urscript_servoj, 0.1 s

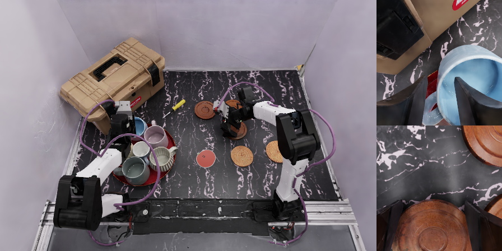R joints 15 113 71 -25 -37 -57, 379 -121 19, 14 66 -74, 98 -18 2, 83. L joints -5 70 29 12 -17 1, 343 324 97, 85 22 -48, 17 -97 -15, 35. Camera -172 28 947, 52 2 -86, 0 -100 -2
servoj([0.2693, 1.9743, 1.2360, -0.4433, -0.6501, -0.9995]) # right
rq_move(25) # right
servoj([-0.0864, 1.2287, 0.4978, 0.2111, -0.2991, 0.0145]) # left
rq_move(158) # left

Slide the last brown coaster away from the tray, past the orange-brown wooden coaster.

servoj([0.1405, 2.0182, 1.3246, -0.7465, -0.7102, -1.3374]) # right
rq_move(28) # right
servoj([-0.0864, 1.2287, 0.4978, 0.2111, -0.2991, 0.0155]) # left
rq_move(161) # left
